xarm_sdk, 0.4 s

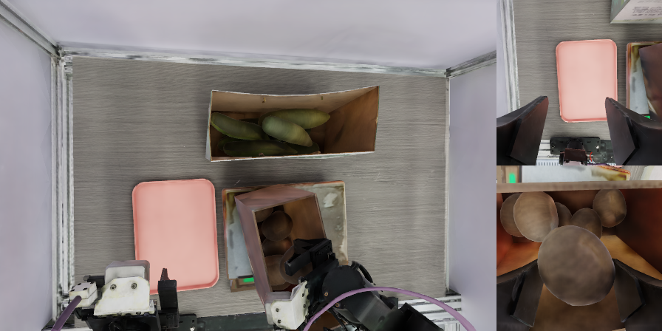R 260 8 290, 7 47 -88, 96 20 18, 71. L 285 289 380, 66 0 -75, 0 -100 0, 65. Camera 455 204 852, -1 -17 -99, 0 -99 17
right.set_servo_cartesian([260.1, 8.1, 290.0, 168.4, -25.8, 107.1])
right.set_gripper_position(689)
left.set_servo_cartesian([285.5, 289.0, 380.4, -179.8, -41.6, -0.4])
left.set_gripper_position(629)

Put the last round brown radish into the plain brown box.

right.set_servo_cartesian([269.0, 19.4, 278.3, 167.7, -24.5, 107.4])
right.set_gripper_position(812)
left.set_gripper_position(630)
